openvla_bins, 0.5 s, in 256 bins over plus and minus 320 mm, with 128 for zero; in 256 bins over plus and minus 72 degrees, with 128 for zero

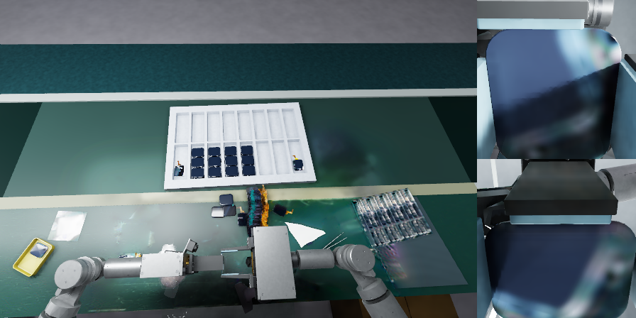R -28 244 526, -100 3 -4, 4 90 -43, 46. L -48 242 520, 100 -3 4, 3 -44 -90, 37. Camera 770, 3 -43 -90

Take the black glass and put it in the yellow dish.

128 128 128 128 128 128 183 128 128 128 128 128 128 106
